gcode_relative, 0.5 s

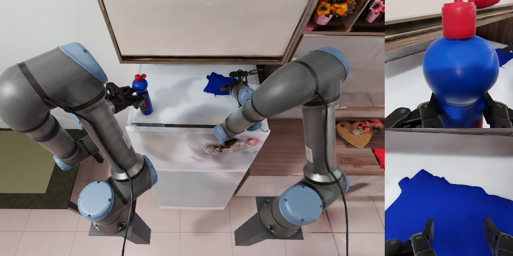R 654 -178 51, 79 7 -61, 9 -100 0, 60. L 514 259 149, 73 -64 -26, -66 -75 0, 48. Camera -185 32 947, 53 -1 -85, 2 -100 2

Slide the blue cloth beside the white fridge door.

T1 G91 G1 X12.8 Y0.9 Z-23.6 A0.0 B0.0 C-0.5 S59.8
T2 G91 G1 X-3.5 Y3.2 Z1.1 A0.0 B0.0 C0.0 S87.2
